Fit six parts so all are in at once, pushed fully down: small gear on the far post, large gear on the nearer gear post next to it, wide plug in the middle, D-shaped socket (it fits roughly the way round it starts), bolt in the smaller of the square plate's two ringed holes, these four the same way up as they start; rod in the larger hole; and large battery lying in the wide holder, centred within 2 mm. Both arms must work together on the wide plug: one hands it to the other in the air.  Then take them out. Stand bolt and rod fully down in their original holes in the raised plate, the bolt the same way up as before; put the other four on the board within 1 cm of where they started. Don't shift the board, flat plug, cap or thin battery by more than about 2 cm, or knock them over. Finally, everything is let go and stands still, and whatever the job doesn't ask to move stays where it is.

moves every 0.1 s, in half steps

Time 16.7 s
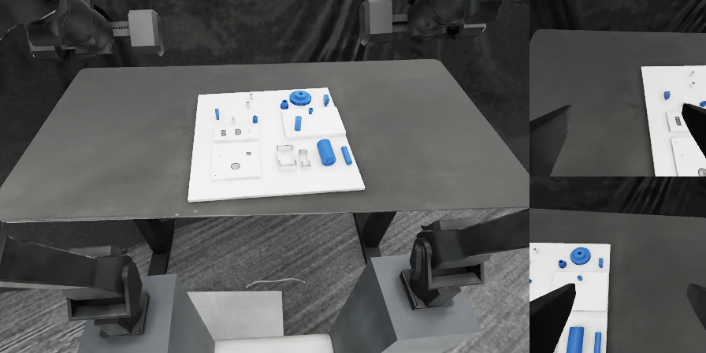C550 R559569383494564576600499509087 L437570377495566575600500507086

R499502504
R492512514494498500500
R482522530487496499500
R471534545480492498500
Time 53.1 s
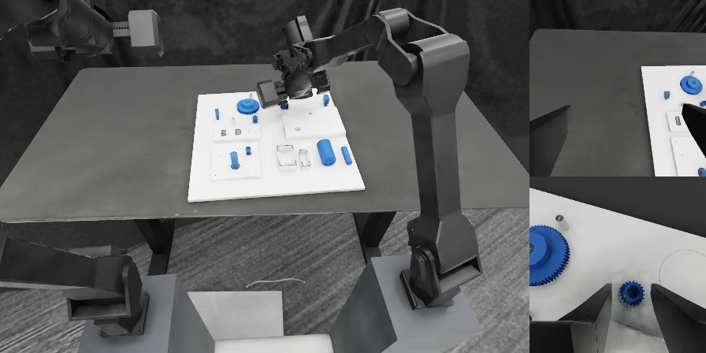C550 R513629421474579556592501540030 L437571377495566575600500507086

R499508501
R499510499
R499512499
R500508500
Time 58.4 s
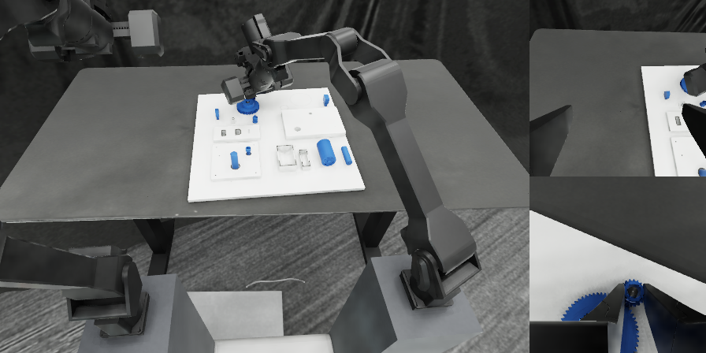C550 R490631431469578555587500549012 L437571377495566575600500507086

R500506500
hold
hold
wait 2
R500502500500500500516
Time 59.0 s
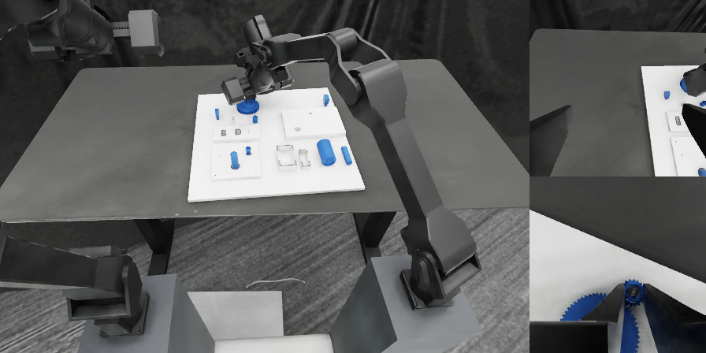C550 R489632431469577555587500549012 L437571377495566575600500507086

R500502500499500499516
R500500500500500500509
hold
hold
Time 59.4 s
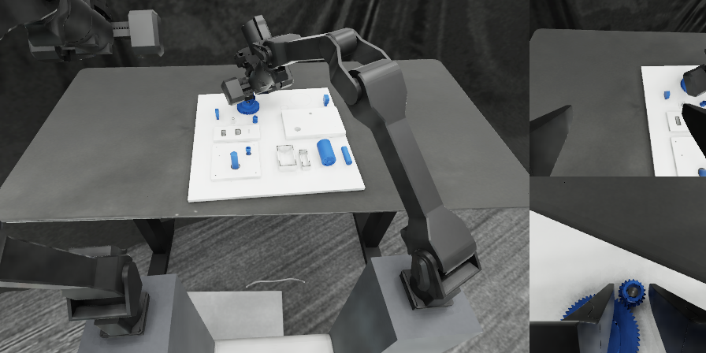C550 R490632432469577555587500549027 L437571377495566575600500507086

hold
hold
R500486500
R500478500
R500472500500500500540
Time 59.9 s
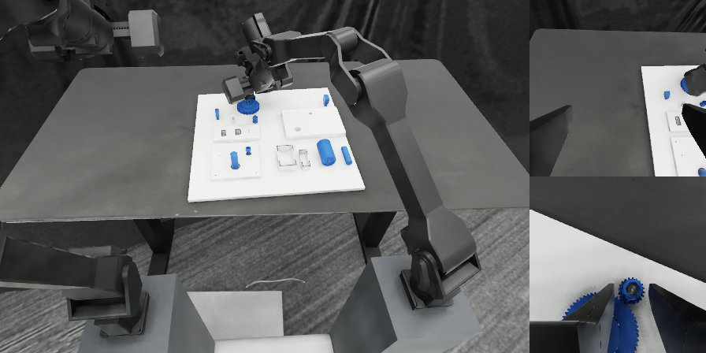C550 R490631431469578555587500549027 L437571377495566575600500507086

R499468501500500500540
R499476501500500500531
R499488501501500501509
R500496500
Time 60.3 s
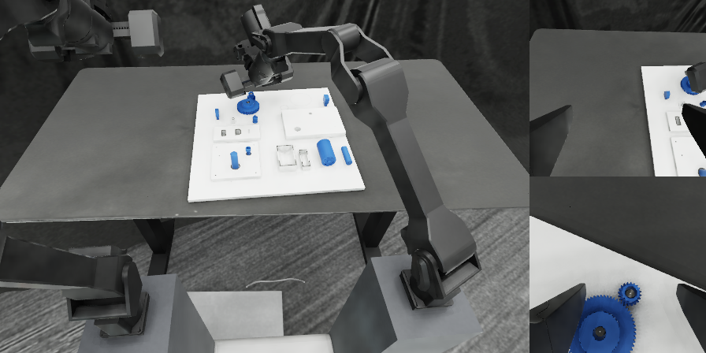C550 R490627431470578554587500549071 L437571377495566575600500507086

hold
R500496500
R500496503
hold
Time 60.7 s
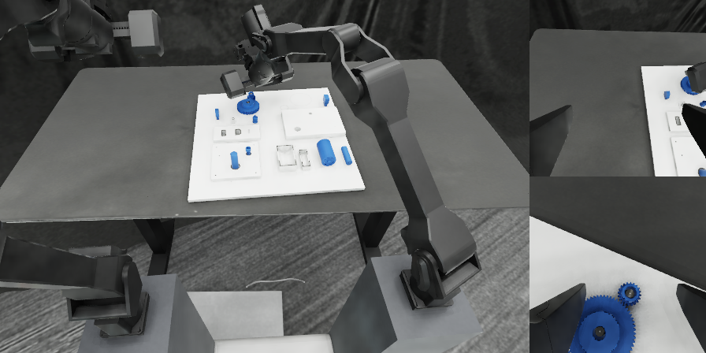C550 R490627431469578555587500549071 L437571377495566575600500507086

R499496501
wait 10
R503500497500498497500
R512500490498494493500
R523500475495488485500
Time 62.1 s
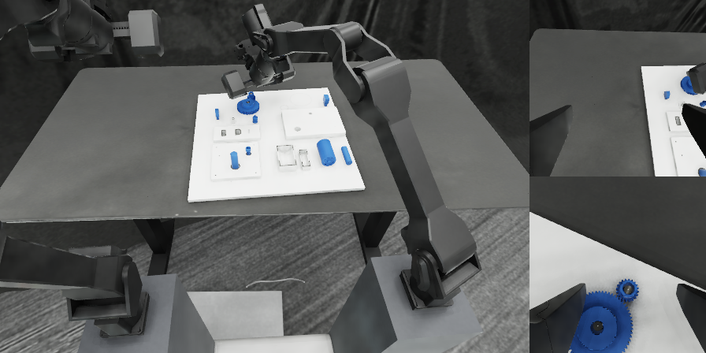C550 R490626431470578554586499550071 L437571377495566575600500507086

R536500465494482478500
R546500455494476472500
R555498445491468469500
R563498433486464465500
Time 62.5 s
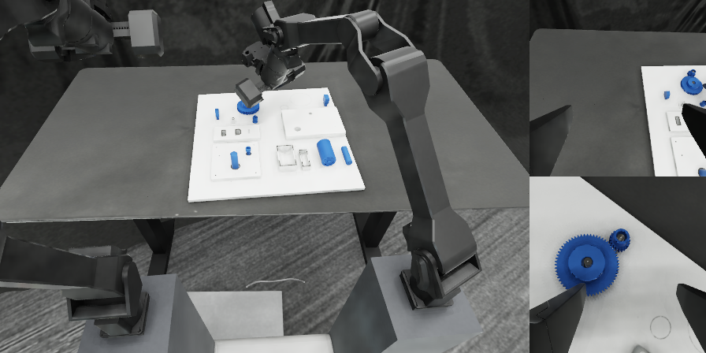C550 R501625420477587544573486567071 L437571377495566575600500507086

R569494422485460464500
R571496413484456465500
R571494408482454466500
R573496403479452469500
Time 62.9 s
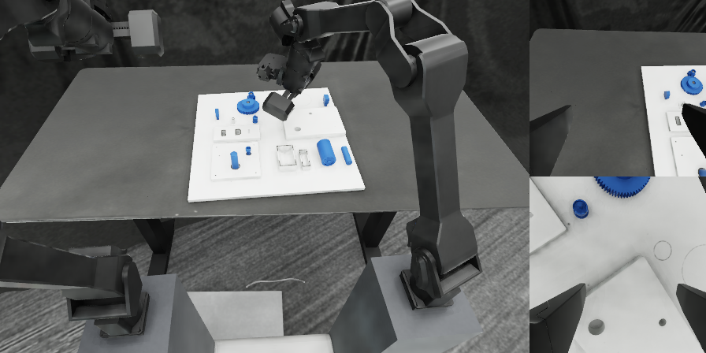C550 R515623403486595527545482588071 L437571377495566575600500507086

R570494401478452474500
R566494402478452476500
R561492407480456481500
R553492412480460484500
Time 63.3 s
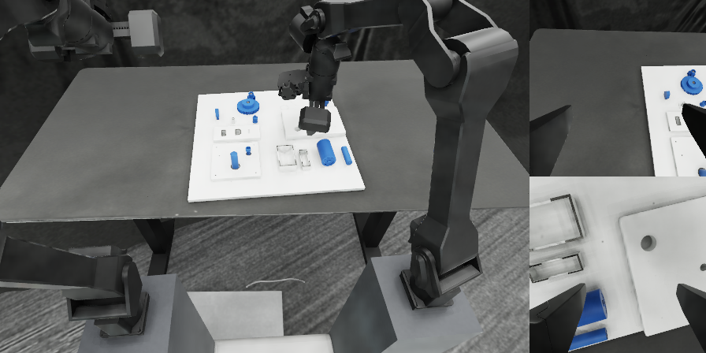C550 R528620384494599509512492599071 L437571377495566575600500507086

R546492422481464488500
R537494435484470490500
R527496451489478495500
R516498471494488497500
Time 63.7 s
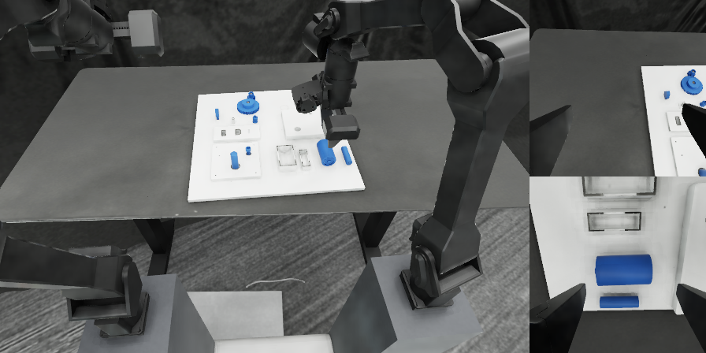C550 R535619373499600498493502600071 L437571377495566575600500507086

R507500490
hold
hold
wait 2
R500510500
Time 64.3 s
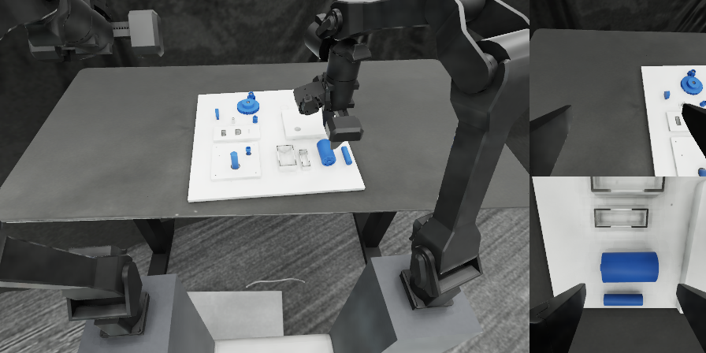C550 R535619372499600498492502600071 L437571377495566575600500507086

R499520501
R499524501500498500500
R500524500
R500516500
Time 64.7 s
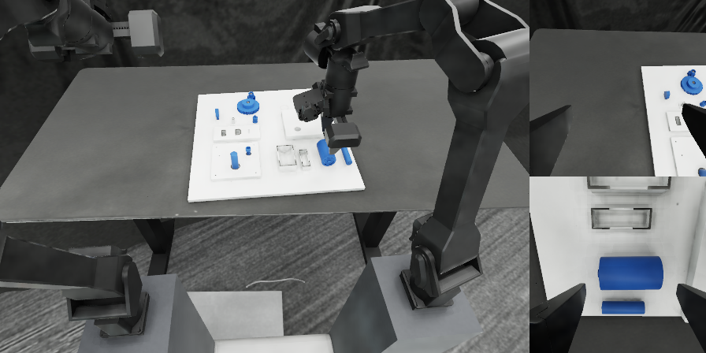C550 R535623372499600498492502600071 L437571377495566575600500507086

R501516499
R500516500
R499516501501498499500
R499510501
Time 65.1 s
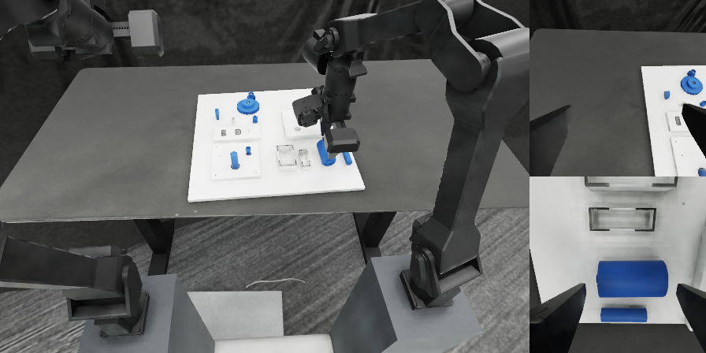C550 R535626372499600498491502600071 L437571377495566575600500507086

R501510501
R503510500
R500512500
R500512500
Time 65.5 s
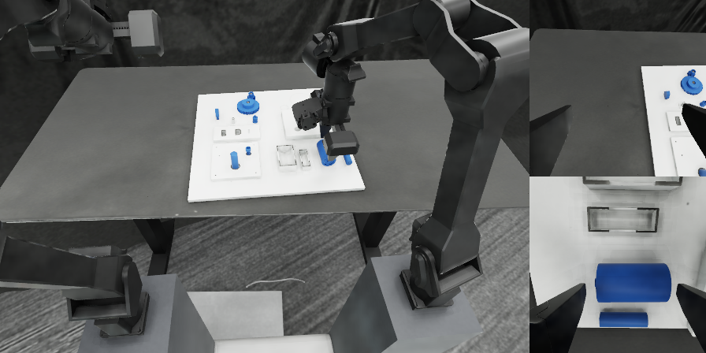C550 R535628372499600499491501600071 L437571377495566575600500507086

R500508500
R500506500
R500506500
R500504500500500500477
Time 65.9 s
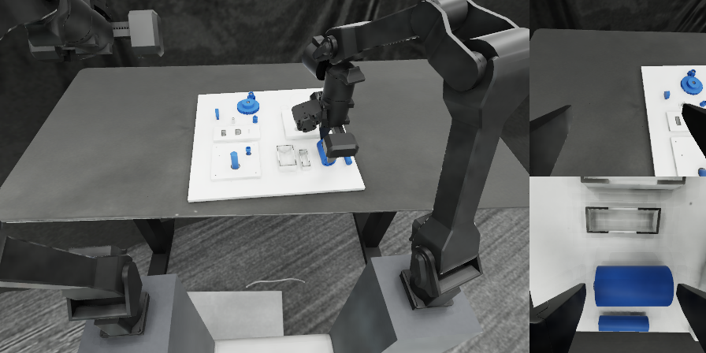C550 R535629372499600499491501600071 L437571377495566575600500507086

R501502499499498499477
R500500500499500499489
R503492503501500499494
R500494503501500501494
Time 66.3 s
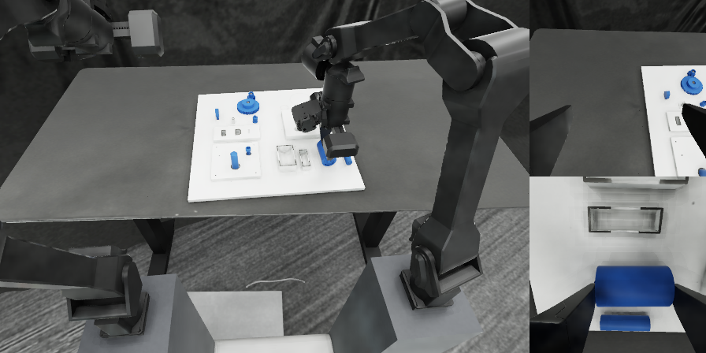C550 R535629372499600498491502600055 L437571377495566575600500507086

R499498501501500501494
R500498500500500500504
hold
R501490501
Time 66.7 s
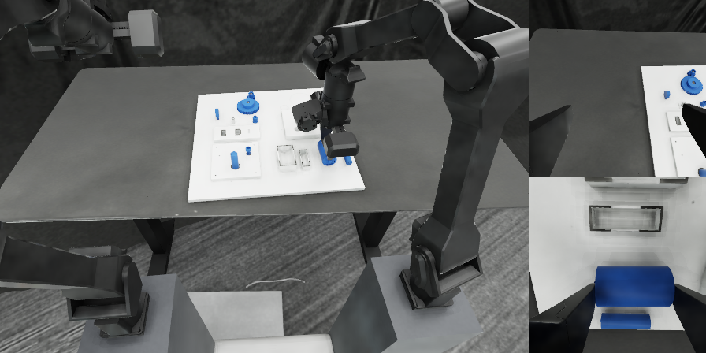C550 R535628372499600498491502600055 L437571377495566575600500507086

R500484500
R499480501
R499480501
R501488501
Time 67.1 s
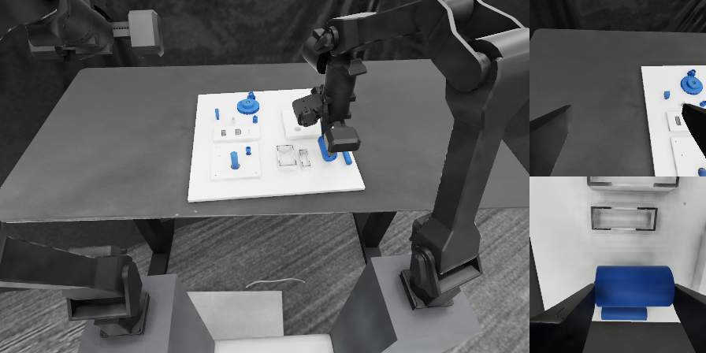C550 R535625372499600498491502600055 L437571377495566575600500507086

R501494501
hold
hold
R470494502
R405482498502502504500
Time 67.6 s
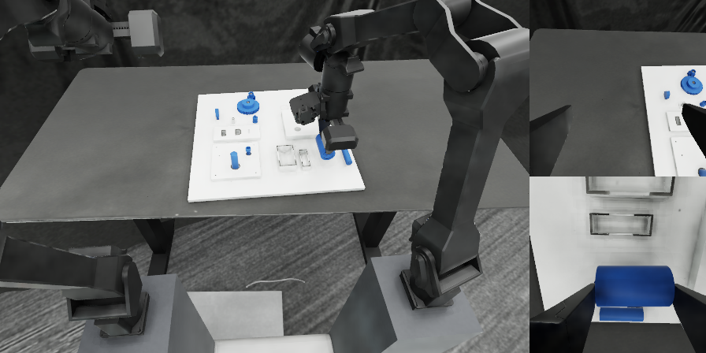C550 R531624372499600498490501600055 L437571377495566575600500507086

R353472487502502507500
R371476479499502507500
R437488487
R489498497
